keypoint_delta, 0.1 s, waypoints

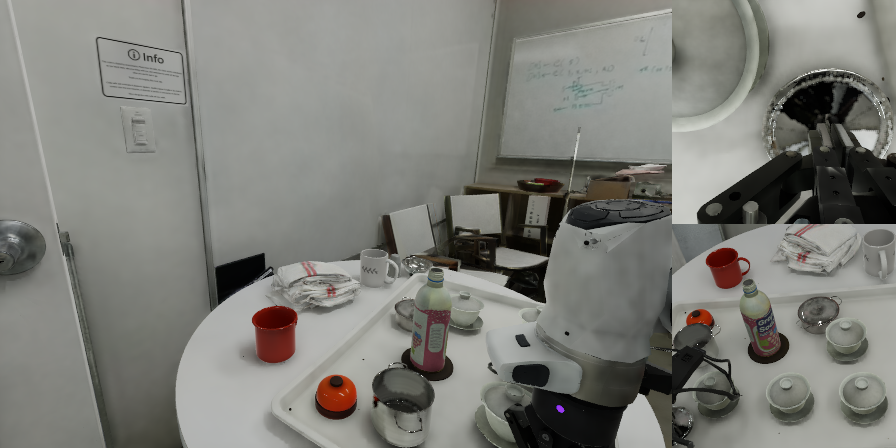R 257 399 280, 1 100 -1, 55 -1 -83, 3. Camera 435, 0 26 97, 100 -2 0

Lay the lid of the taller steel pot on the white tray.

R501502503498500498493501506
